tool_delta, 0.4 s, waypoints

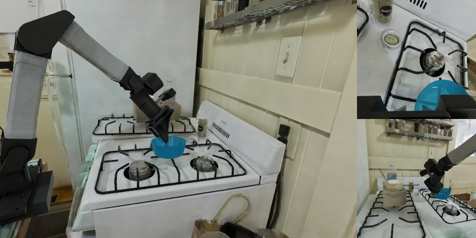R -43 289 625, 66 75 2, 44 -37 -82, 29. Camera 367, 1 31 95, 100 -4 0

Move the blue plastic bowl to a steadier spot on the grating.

R500500497500500501471
